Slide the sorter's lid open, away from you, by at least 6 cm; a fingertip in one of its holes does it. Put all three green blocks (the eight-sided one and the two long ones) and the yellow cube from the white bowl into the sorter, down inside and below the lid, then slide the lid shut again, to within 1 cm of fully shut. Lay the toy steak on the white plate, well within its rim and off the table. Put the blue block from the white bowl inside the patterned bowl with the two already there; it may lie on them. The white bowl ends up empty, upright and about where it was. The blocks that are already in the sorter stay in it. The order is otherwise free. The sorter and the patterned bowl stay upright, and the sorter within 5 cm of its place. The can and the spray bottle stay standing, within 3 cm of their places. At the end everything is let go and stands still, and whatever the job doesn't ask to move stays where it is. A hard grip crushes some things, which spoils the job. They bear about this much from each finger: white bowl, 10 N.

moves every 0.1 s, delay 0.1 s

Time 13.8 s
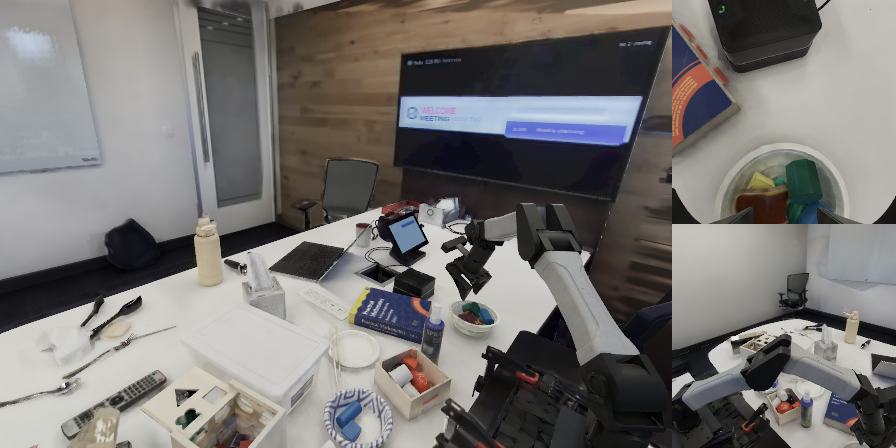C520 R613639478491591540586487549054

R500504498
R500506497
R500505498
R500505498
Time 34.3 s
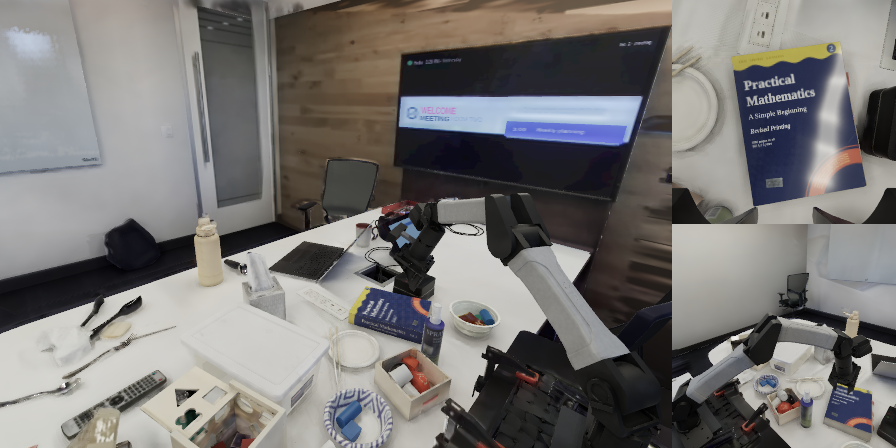C520 R569626468469592525553495585047

R606547498493497500500
R583541493494496501500
R555537488494495502500
R527535487494494502500
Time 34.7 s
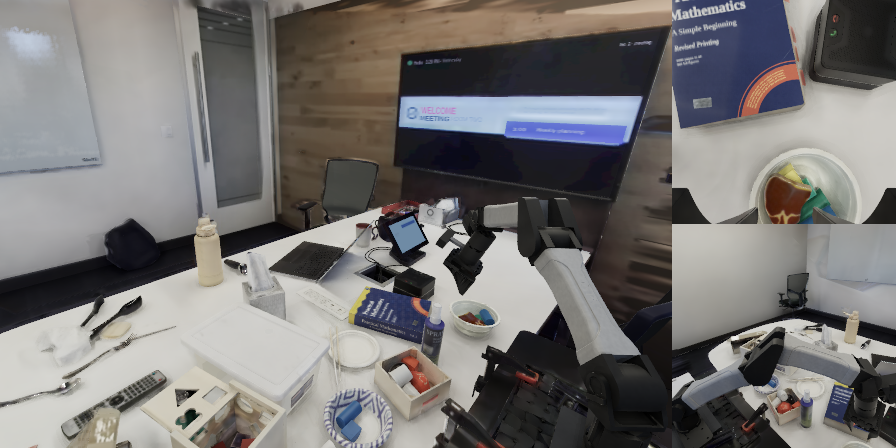C520 R607631471472593525557495582047

R505532489494495503500
R496530488494496503500
R495529489494497503500
R496530488494498503500
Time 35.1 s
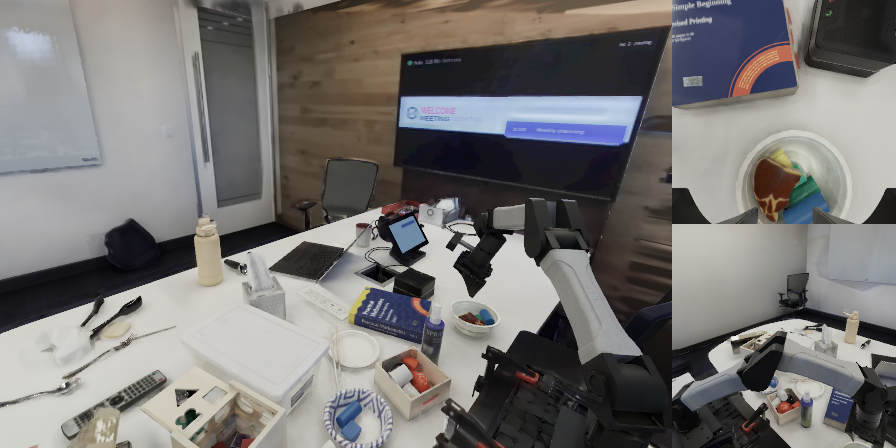C520 R612632471471593524554495584047

R496530488493499503500
R495529488493499503500
R496526490494499502500
R498517493496499501500
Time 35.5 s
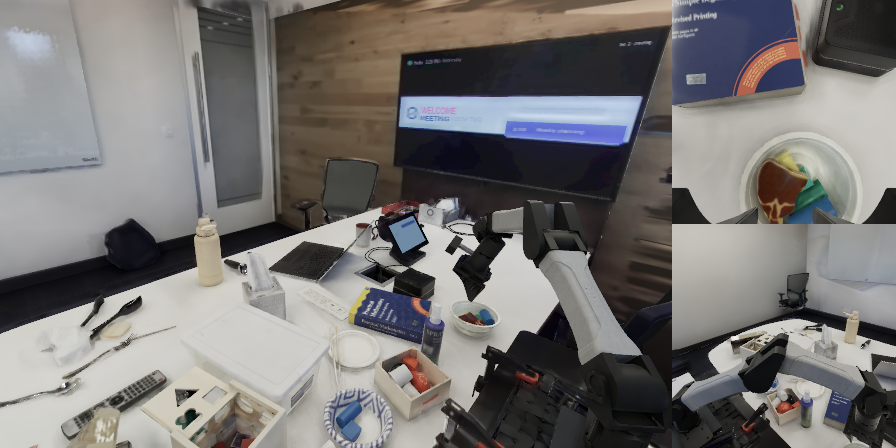C520 R611637470469593521553498585047

R499507496
hold
hold
hold
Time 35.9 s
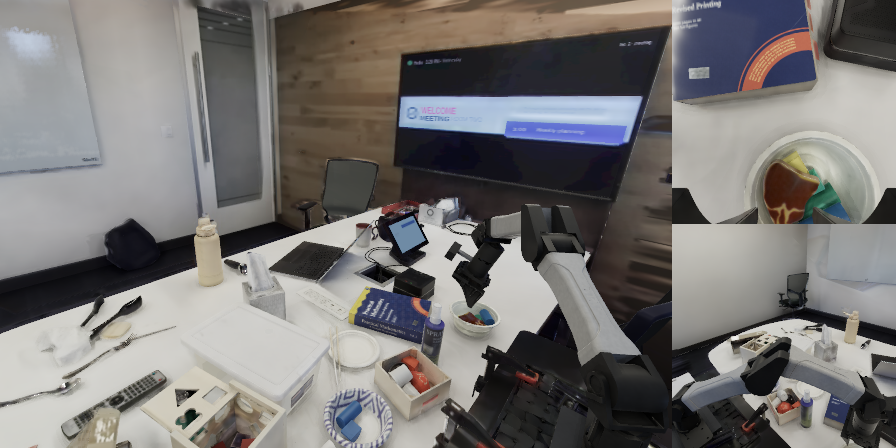C520 R610640468469593518552501585047

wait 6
R501498501
R502507502499502500528
R503515504499504501528
R503518505499504501515
R502519505499504501500
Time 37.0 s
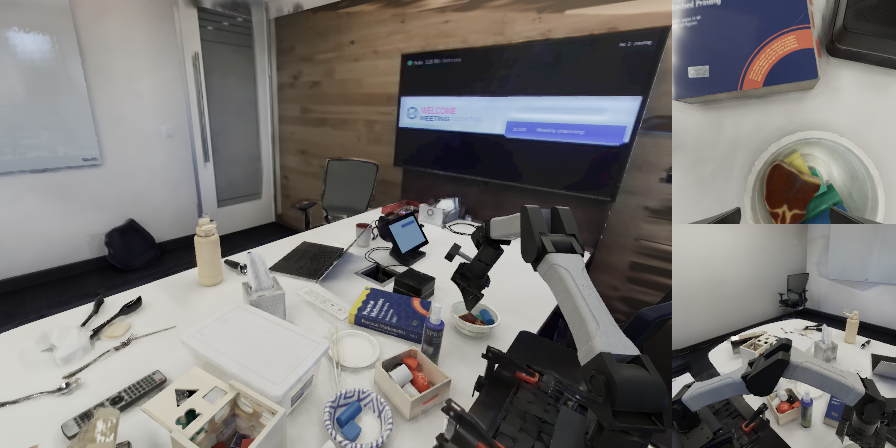C520 R610642467468593517552502585076

R502514508500504501500
R503509511502504500500
R503506512503504500500
R503506511502504500500
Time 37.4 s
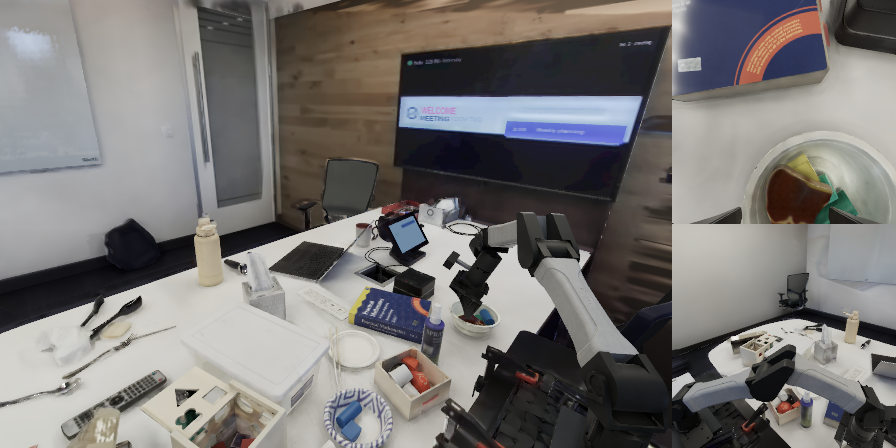C520 R610648467468594515553505585075

R503506509501504500500
R503508508501504500500
R503508506501503500500
R503506506501503500500
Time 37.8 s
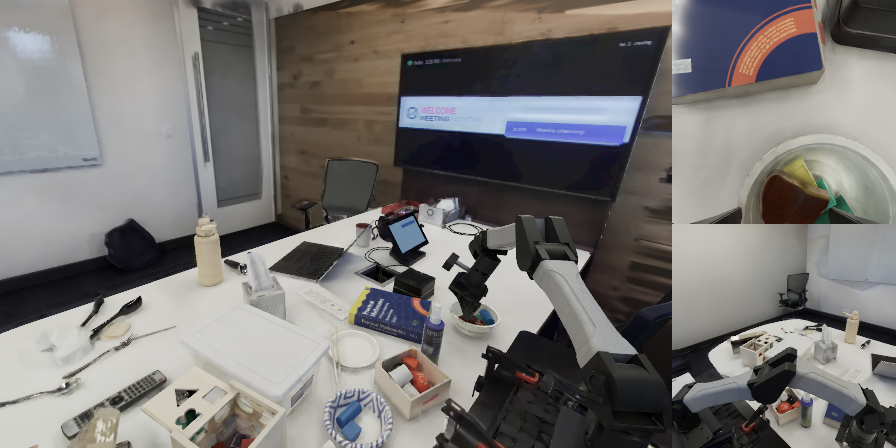C520 R610650468468594515554505584075

R503503507502503500500
R503501507502503500500
R503501507502503500500
R503501505501503500500
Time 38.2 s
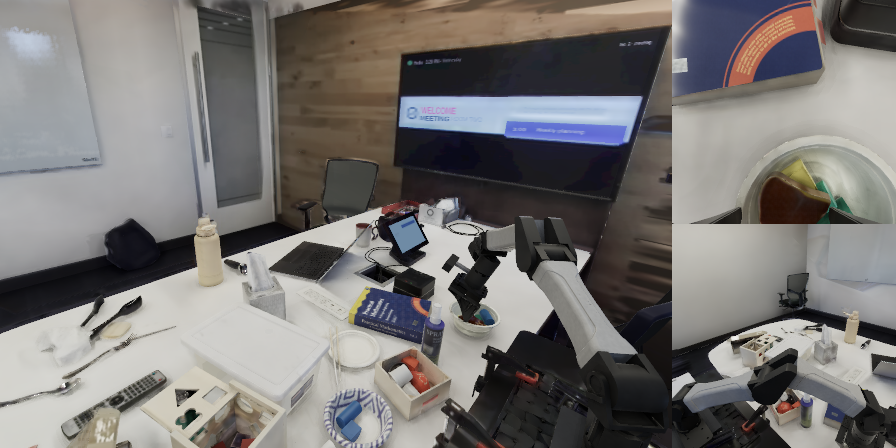C520 R610651468468594516554505584075

R503501505
R503501505
R503500504
R503500504
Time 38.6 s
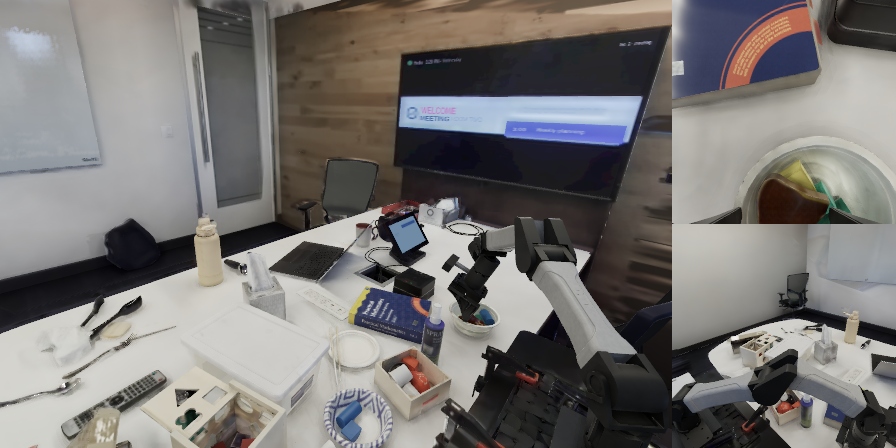C520 R610651469468593516556504583075

R503500502
R503500501
R502500500
hold
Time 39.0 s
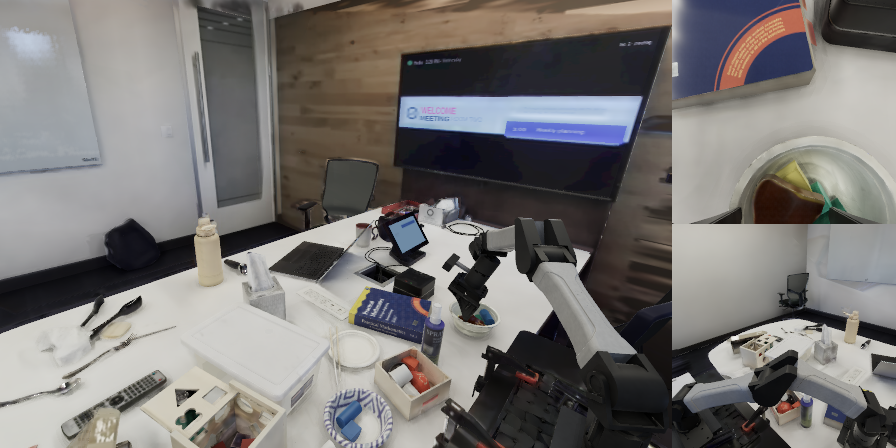C520 R611651469469593517557504582075

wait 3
R502505500500499499500
R503509500501499498500
R503509500
R502510497
R501513493
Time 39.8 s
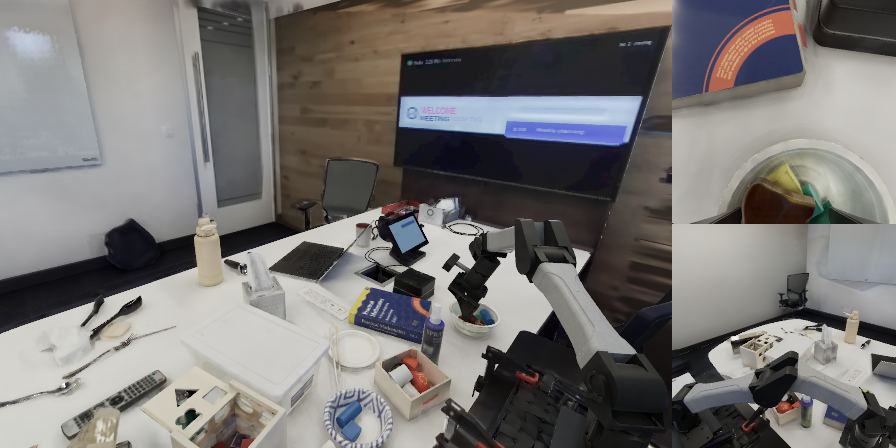C520 R611652471470593520557501582075

R501516492497500499500
R500515491497499499500
R501514493
R501512495
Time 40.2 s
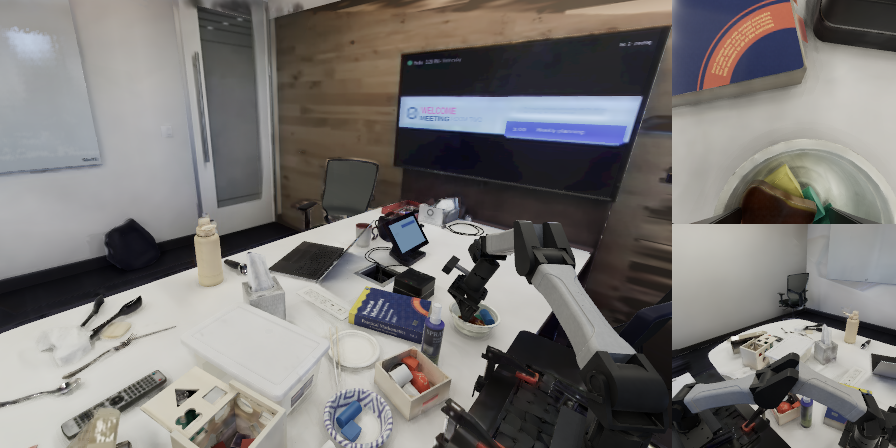C520 R612654471470593520557501582075

R501512495
R502509497
R502504499
R501504499
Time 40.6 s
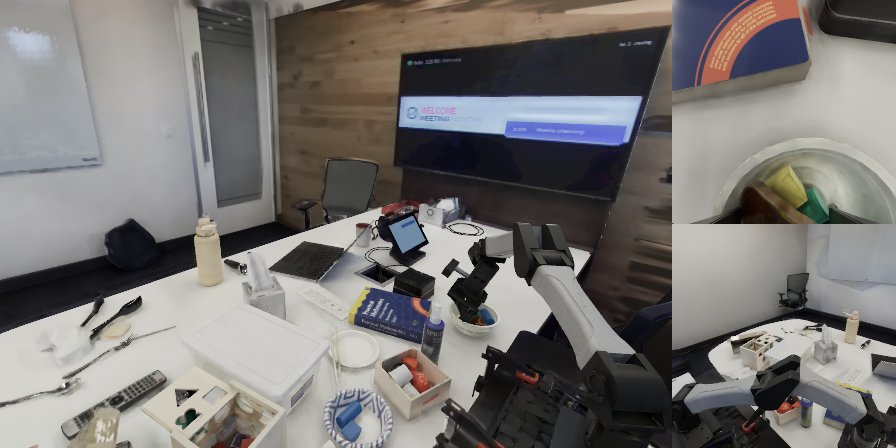C520 R612656470470594518557502582075

R501504499
R501504498
R501503498
R501503498
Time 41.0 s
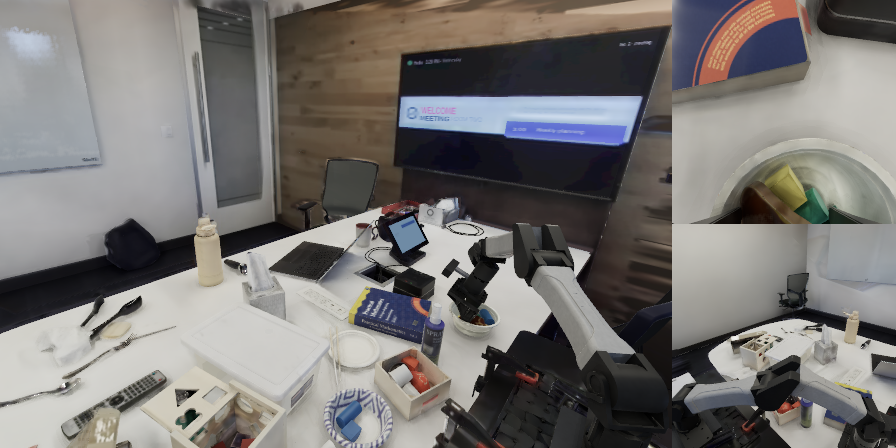C520 R612657471470594519557502582075

R501503498
R501502498
R501502498
R500502498
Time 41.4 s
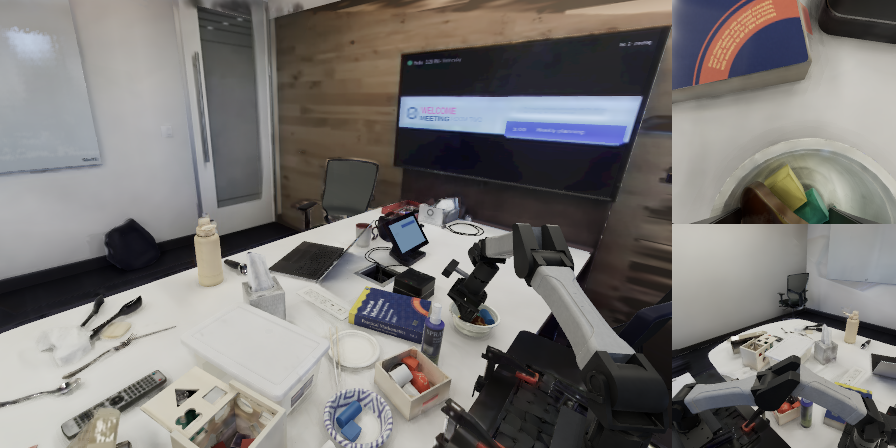C520 R612657471470594518556502583075

R500502498
R500502498
R500502498
R500502498
R500502498
R500502498500501500460
R500501498500501500460
R500502496499501500460
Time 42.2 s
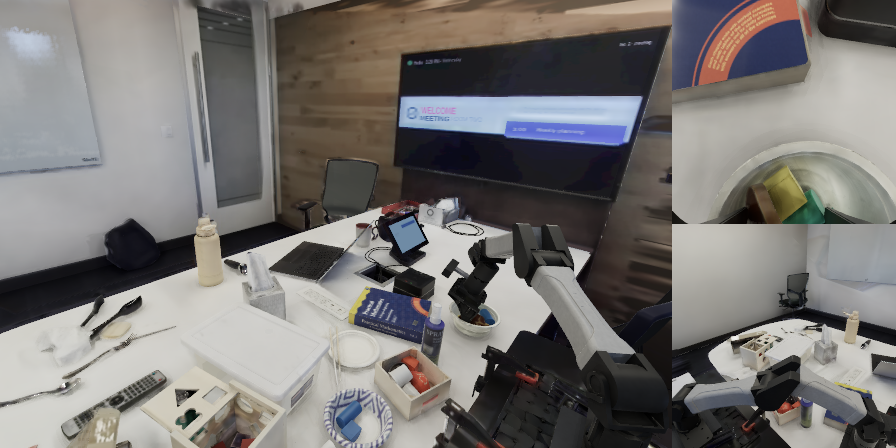C520 R612657471470593519556501583064

R500502496499501499460
R501496499500501499460
R501490501501501499460
R500479504502501500490
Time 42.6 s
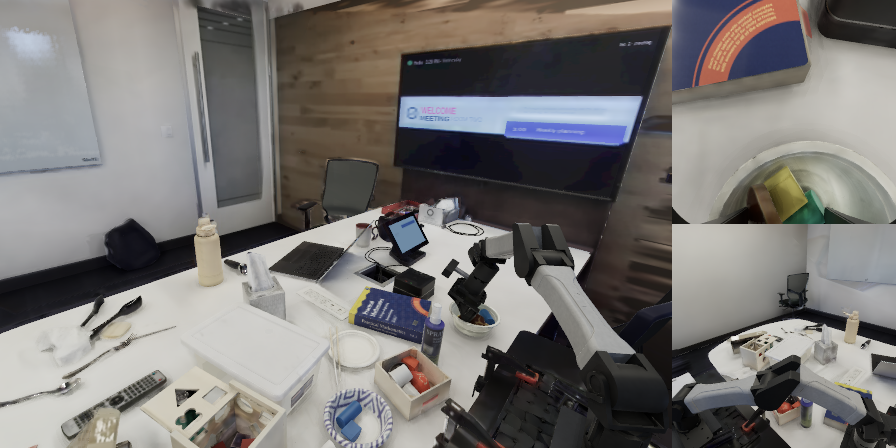C520 R612657471470593520556501583062

R498469507504501501490
R497455509505501502490
R495442510506501503490
R497438506505501501460
R498434506506501501472
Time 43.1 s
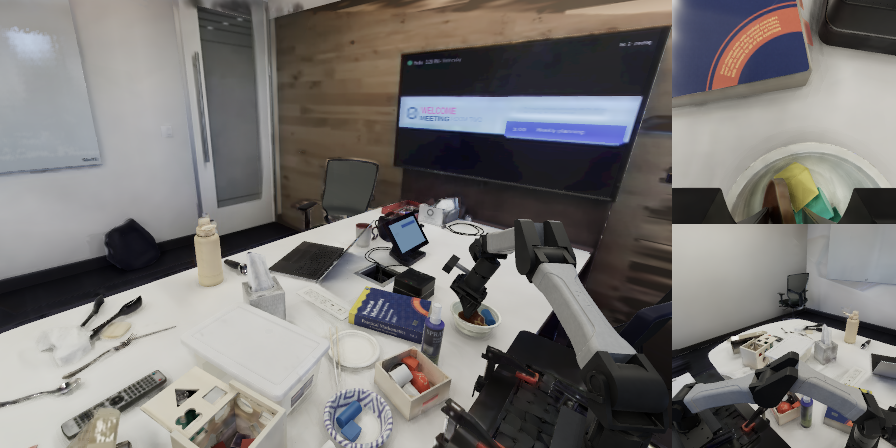C520 R611652470468593518556503583019

R500443509506501500492
R498454510506501500492
R499463512507501500492
R499465514507501501492
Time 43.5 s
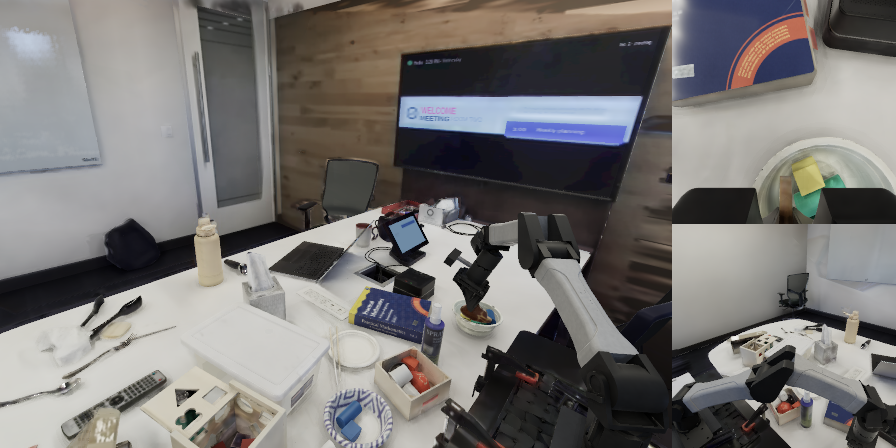C520 R611646468468593516556504583009

R498465514507501501492
R498464514508501501492
R498464515508501501492
R498465514508501501492
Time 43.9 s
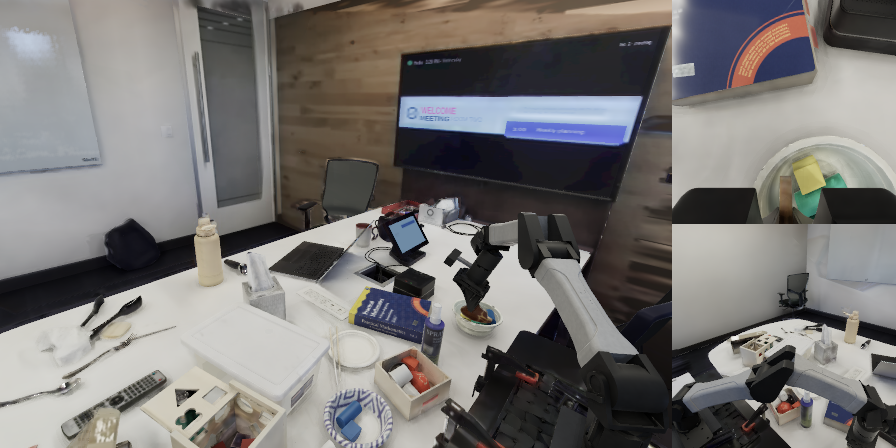C520 R611646468468594516556505583009

R498466514508501501492
R498471512506501501492
R498483507504501501492
R498496503
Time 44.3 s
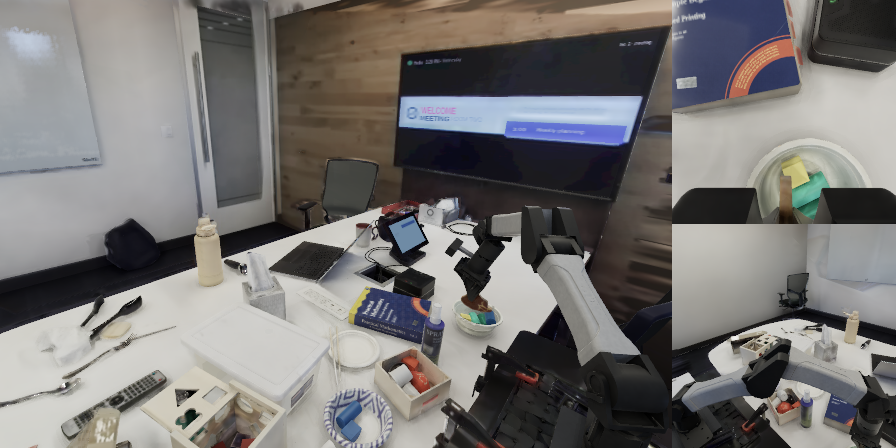C520 R611638472469592522556499583009

R498503499
R498504498
R498504499
R499504499
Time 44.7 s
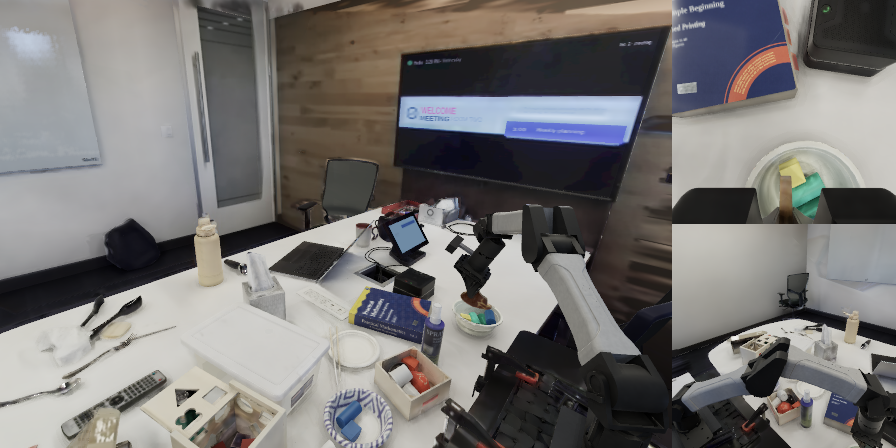C520 R611636472468592524557498582009

R499504499
R499504499
R500504499
R500504499
R499504499
R499504499
R492497498498500501492
R484491497497501502492
R472484497496502503492
R462480499497503504492
R461483500497502504492
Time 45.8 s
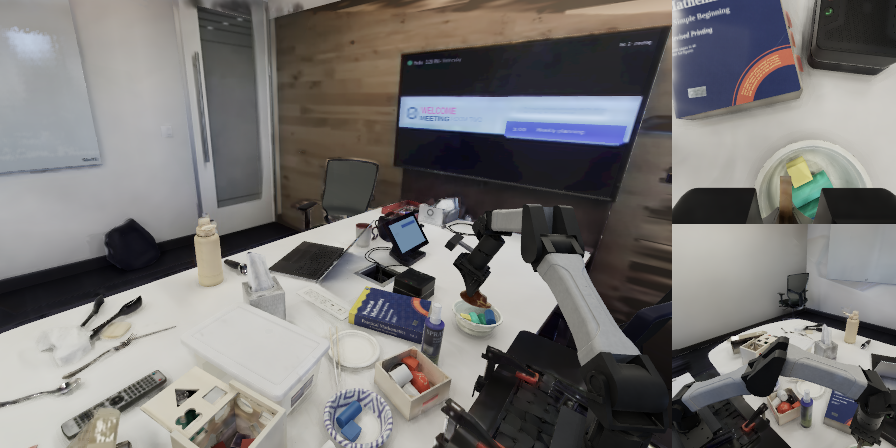C520 R608634471467592521559502581009

R458485497496502505492
R458486498496503505492
R457490495495504506492
R466497495495503504492
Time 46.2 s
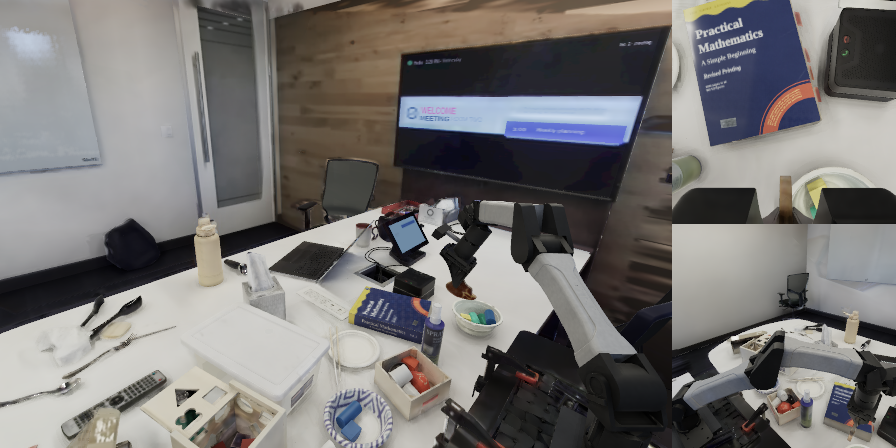C520 R596626471464591520560506580009

R464503492494503505492
R461505492494504505492
R456505491494504505492
R464505493495503504492
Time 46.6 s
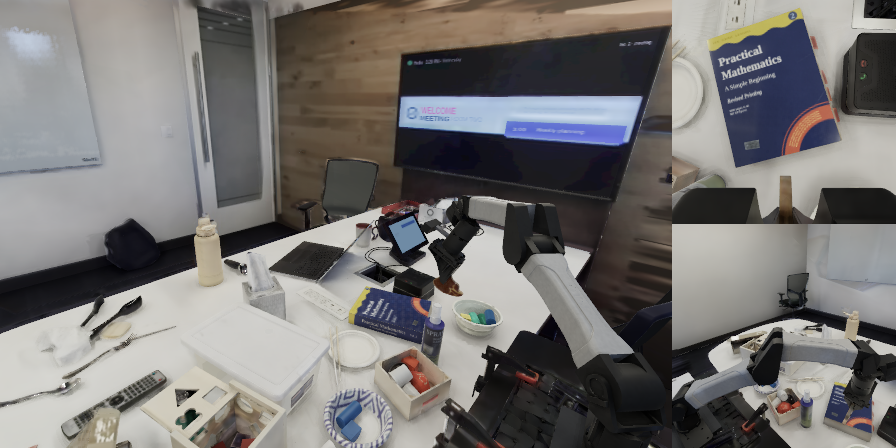C520 R585623470460590519562511578009

R461505494496503505492
R460504495496504505492
R457505493495504505492
R465506493495503504492
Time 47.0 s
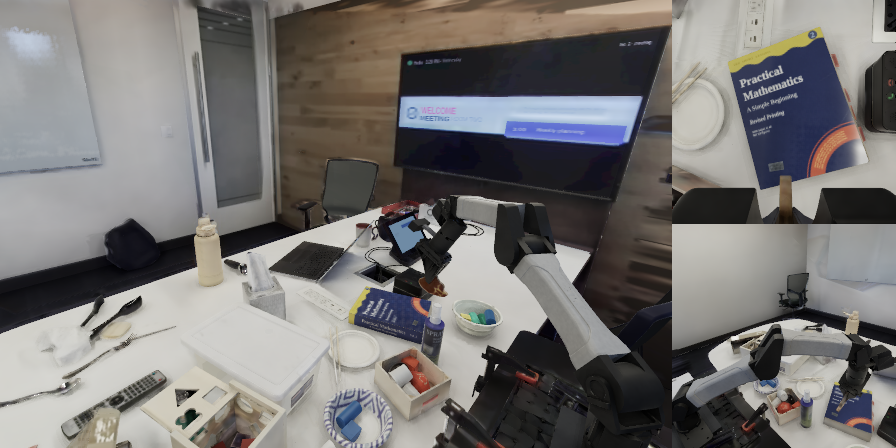C520 R573622468457588518564516575009

R462508491495503505492
R460512490495503505492
R456514488494504506492
R466515484492503504492
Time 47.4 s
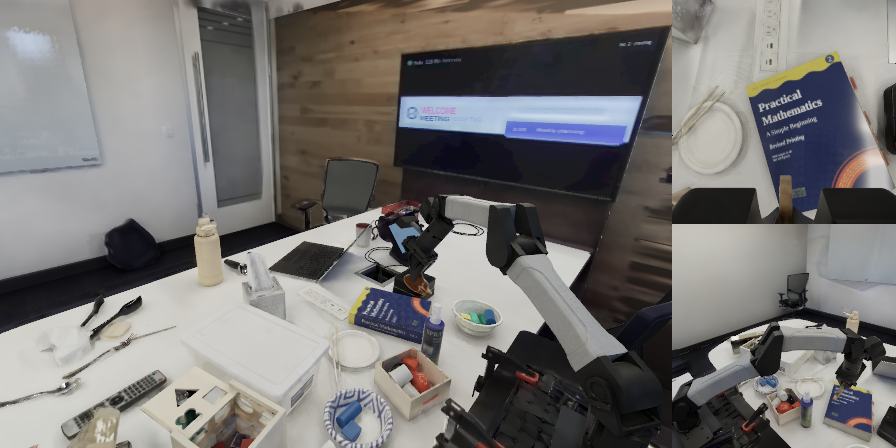C520 R561621468452586519565519574009

R464514482491502504492
R463514484492503504492
R458516485492504505492
R466517487493503504492
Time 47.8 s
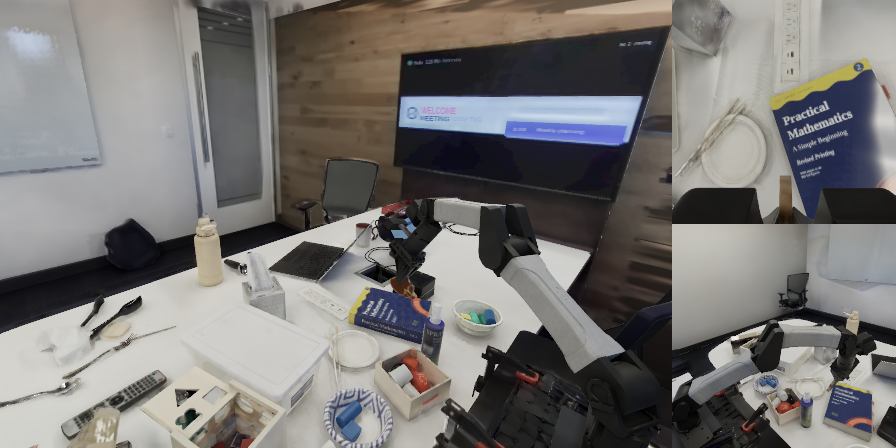C520 R550621465449584517565526571009

R465521483491502504492
R464523482490503503492
R460525481490504504492
R466521485492503503492
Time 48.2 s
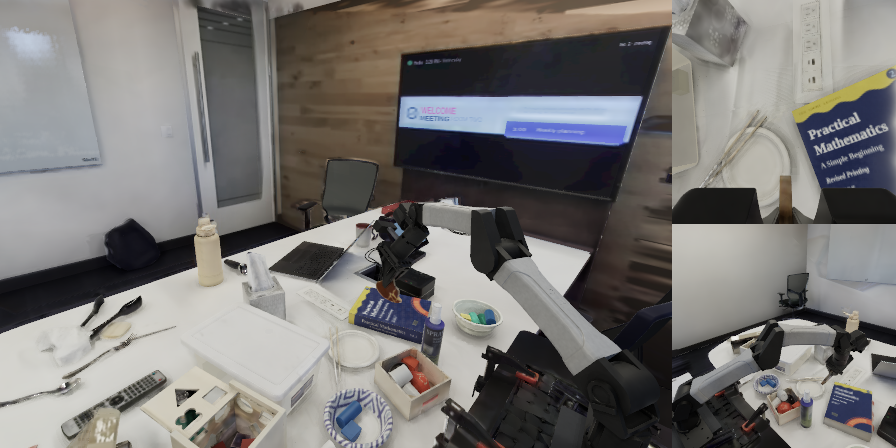C520 R539624462445582514566532568009

R466520481491502503492
R466524479490503502492
R464527477489504502492
R470522481492503502492
